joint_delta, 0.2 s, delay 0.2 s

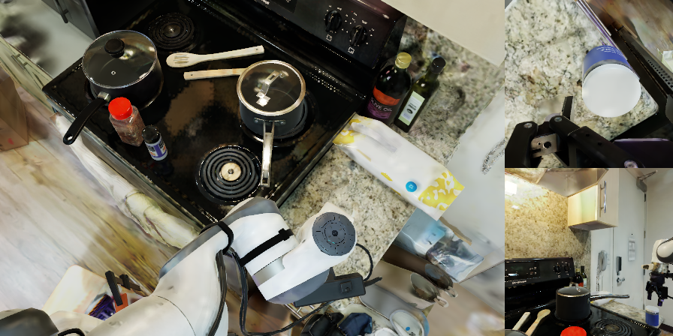R joints 5 -20 -46 -148 -8 136 -67, 348 -261 42, 12 9 -99, -56 83 1, 88. Camera 77 -267 1003, 40 19 -89, 40 -92 -1

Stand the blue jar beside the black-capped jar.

R540569462479548582461499
